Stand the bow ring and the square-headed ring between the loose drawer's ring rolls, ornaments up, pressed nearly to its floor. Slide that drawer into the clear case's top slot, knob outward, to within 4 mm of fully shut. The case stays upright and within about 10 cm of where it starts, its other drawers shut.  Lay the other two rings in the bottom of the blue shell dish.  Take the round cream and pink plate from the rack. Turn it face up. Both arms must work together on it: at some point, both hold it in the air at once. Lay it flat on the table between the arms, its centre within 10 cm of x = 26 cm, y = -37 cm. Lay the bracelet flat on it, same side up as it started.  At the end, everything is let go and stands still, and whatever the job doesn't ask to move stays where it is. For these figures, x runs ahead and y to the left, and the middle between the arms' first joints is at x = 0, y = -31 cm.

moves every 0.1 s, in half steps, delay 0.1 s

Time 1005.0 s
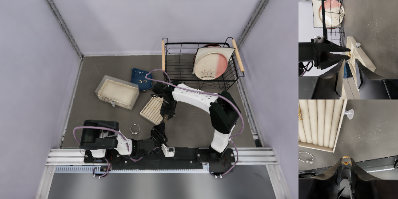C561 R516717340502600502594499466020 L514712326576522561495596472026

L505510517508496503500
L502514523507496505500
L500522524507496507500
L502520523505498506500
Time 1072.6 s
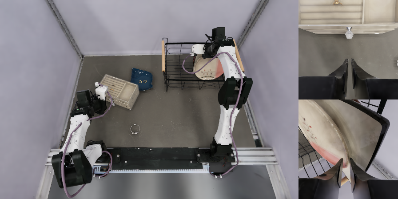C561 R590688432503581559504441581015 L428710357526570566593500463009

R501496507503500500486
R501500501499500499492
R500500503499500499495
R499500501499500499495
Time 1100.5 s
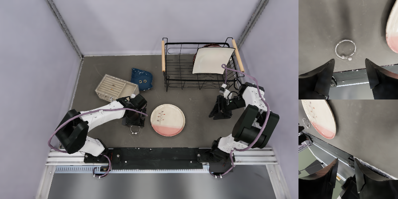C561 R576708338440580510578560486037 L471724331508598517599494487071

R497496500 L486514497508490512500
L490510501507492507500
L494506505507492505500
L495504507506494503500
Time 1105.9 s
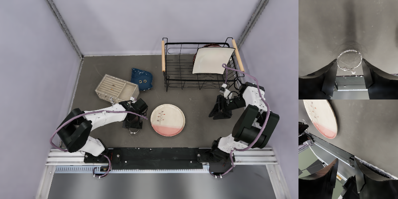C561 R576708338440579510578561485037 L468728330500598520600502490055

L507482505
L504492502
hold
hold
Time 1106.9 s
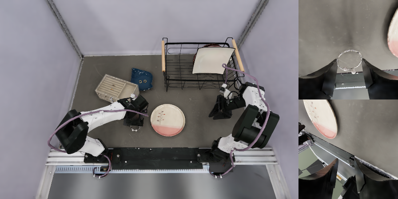C561 R576708338440579510578561485037 L471723333504597522600498491055

L584454512497508506490
L589464511497508506490
L583478507495508507490
L568492505497506508490
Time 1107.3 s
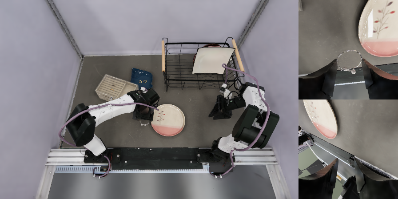C561 R576708338440579510578561485037 L486714338507597523599496486055

L569504507497506508490
L575512510497506508490
L576518511498506507490
L576532511498506507490
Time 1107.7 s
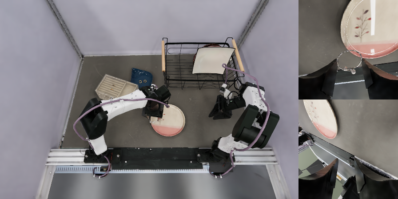C561 R576708338440579510578561485037 L498713341507597521598497482055

L575542510500506506490
L570544508500506506490
L563552507501506504490
L554554505501504504490
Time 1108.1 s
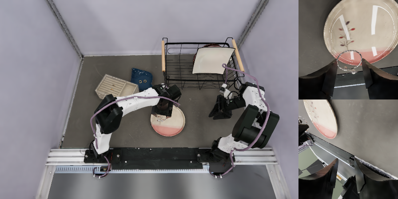C561 R576708338440579510578561485037 L510717344506598520598498479055

L545552505
L538542506503502500490
L535538506
L530534503
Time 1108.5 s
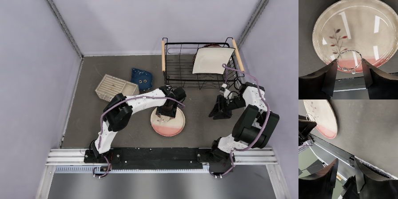C561 R576708338440579510578561485037 L515724345504598519597500478055

L530534503506502497490
L527534500
L526532498
L520532498
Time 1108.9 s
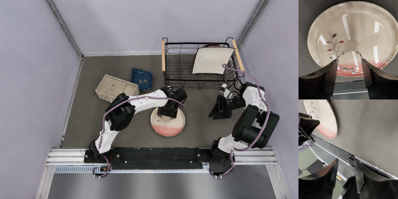C561 R576708338440579510578561485037 L517727346505598519597500477055

L517534498
L514532498
L512532495
L507532493
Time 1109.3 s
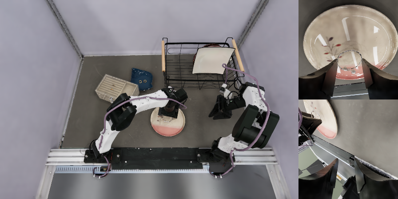C561 R576708338440579510578561485037 L518728346506598520597498477055

L506530492
L503528492
L502528490
L502528490
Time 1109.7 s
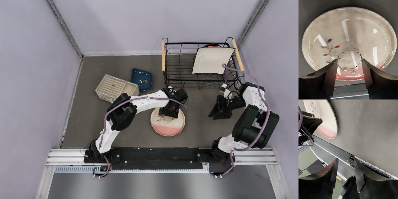C561 R576708338440579510578561485037 L519728347507598521597498477055

L502528490
L499526490
L496518493
L494508500
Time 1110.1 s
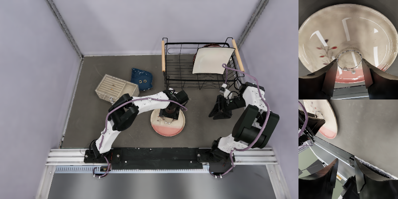C561 R576708338440579510578561485037 L519731345506598520597499476055

L497500506
L498498504
L498498504
L498498504
L498498504500502500515
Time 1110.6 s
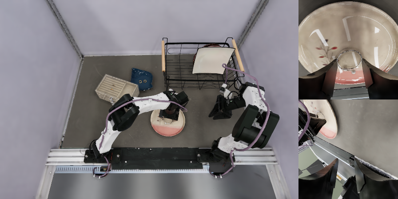C561 R576708338440579510578561485037 L519732345505598521597500477055

L498498504500502500515
L499498501500502500514
hold
hold
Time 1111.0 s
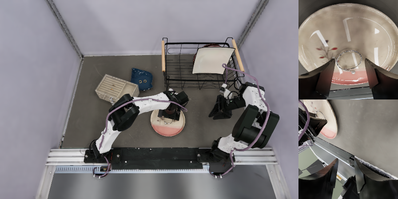C561 R576708338440579510578561485037 L519732345505598521597500477069

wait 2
L499492499
L499486499
L496470496
L492454494
L477428484
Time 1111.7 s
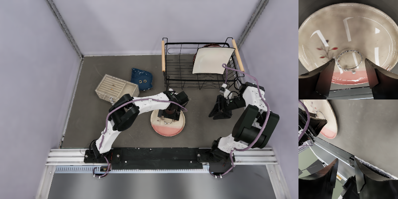C561 R576708338440579510578561485037 L519732345505598521597500476069

L461404476
L441382465
L418378453
L411396448
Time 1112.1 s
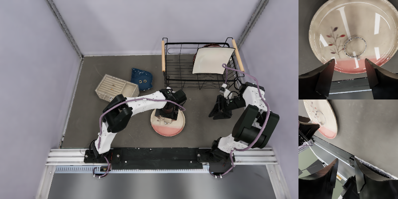C561 R576708338440579510578561485037 L513722342505598521597500476069

L416414450
L435440462
L447460470
L467476479
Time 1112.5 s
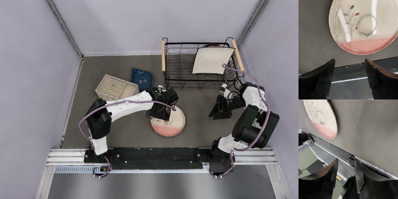C561 R576708338440579510578561485037 L503710336507597522597498476069

L478486485
L486486491
L490486493
L492486494
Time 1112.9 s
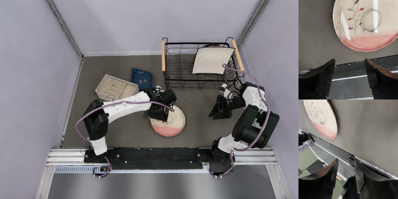C561 R576708338440579510578561485037 L500709335505598521597500476069

L492486494
L493486495
L496488496
L499494496
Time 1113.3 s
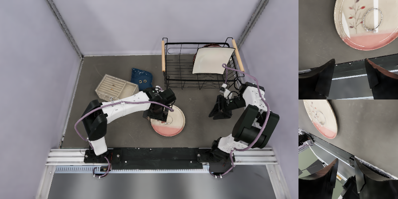C561 R576708338440579510578561485037 L499707334505598521597500476069

hold
hold
hold
hold
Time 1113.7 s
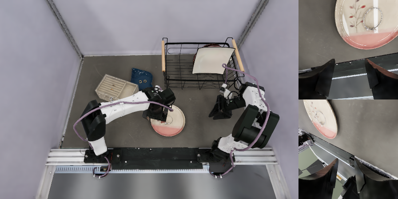C561 R576708338440579510578561485037 L499707334505598521597500476069

hold
hold
hold
hold
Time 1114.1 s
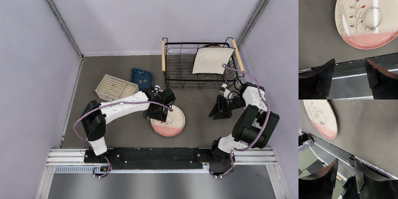C561 R576708338440579510578561485037 L499707334505598521597500476069

hold
hold
hold
hold
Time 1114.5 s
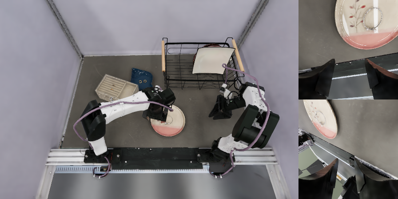C561 R576708338440579510578561485037 L499707334505598521597500476069

hold
hold
hold
hold
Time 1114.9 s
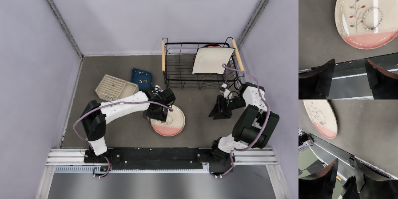C561 R576708338440579510578561485037 L499707334505598521597500476069

done
